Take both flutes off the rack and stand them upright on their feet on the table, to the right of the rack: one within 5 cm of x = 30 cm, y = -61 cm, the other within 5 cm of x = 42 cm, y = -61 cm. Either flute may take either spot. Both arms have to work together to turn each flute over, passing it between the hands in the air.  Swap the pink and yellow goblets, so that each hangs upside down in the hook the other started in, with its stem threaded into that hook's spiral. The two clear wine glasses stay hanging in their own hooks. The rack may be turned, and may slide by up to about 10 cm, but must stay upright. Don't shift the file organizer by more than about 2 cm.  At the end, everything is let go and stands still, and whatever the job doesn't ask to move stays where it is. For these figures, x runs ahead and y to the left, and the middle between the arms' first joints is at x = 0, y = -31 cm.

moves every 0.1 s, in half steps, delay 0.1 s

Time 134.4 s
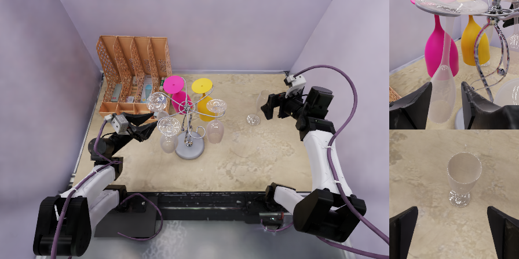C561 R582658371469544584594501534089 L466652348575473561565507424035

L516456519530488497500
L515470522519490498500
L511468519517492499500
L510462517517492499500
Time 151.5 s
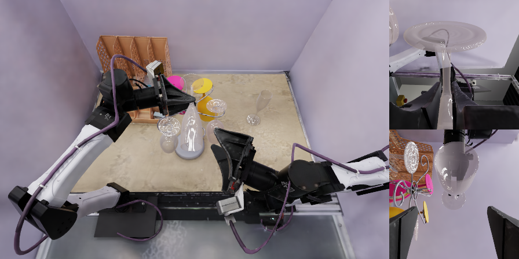C561 R513607303410502543498400500089 L502606334597502523501400502011

hold
hold
hold
hold
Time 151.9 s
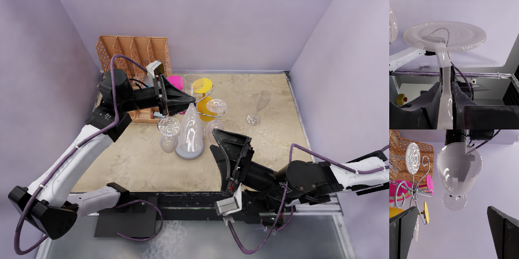C561 R512608303410502543497400499089 L502606334597502522501400502011

hold
R489496505
R477492513498500501500
R458490520
R450488521
R451494513496494502500
R458492505495492504500
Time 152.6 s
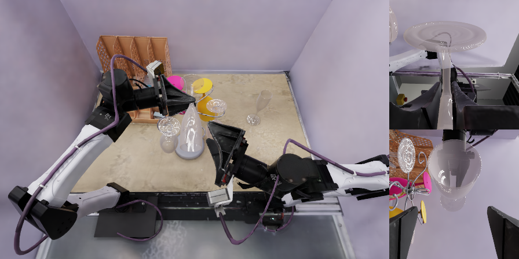C561 R508607307412504547495400500089 L502606334597502522501400502011

R466488503496490506500
R475480503496492511500
R475484503496494511500
R474490501495494509500
